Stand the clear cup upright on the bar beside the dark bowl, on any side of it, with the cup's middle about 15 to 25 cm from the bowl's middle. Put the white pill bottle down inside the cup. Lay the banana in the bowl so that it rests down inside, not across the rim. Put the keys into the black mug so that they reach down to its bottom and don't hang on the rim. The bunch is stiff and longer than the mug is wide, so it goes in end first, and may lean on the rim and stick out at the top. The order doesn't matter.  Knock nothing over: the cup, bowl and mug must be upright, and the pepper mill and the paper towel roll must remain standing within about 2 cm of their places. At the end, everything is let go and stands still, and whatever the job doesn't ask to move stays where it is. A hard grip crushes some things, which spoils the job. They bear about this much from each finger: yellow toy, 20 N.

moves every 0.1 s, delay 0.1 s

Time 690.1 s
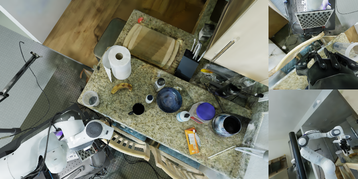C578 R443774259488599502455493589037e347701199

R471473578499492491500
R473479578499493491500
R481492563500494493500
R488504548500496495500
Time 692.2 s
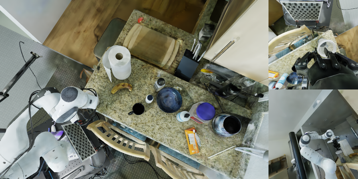C578 R433769288500600500445500584037e349699202

R511522508
R508525505
R504529501
R500532498
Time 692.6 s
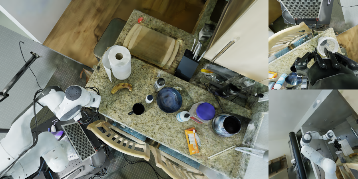C578 R436775291500600500445500584037e351698204

R498532497
R497531496
R497523496
R497514496
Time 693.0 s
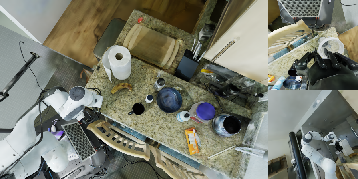C578 R436783291500600500446500584037e353697206

R497508497
R497504497
R497504497
R497504497
R497504497501499499462
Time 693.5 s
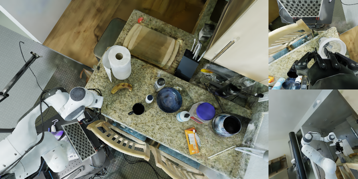C578 R436784291500600500446500584037e353697206

R497502497501499499462
R497500498501499499464
R498499499500499500475
R498499500500499500485
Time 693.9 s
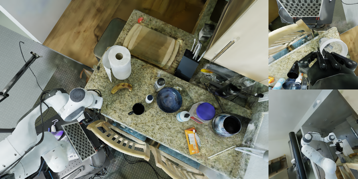C578 R436785290501600500446500584014e352697205

R499500500500499500486
R499500500500499500486
R500501500500499501486
hold
hold
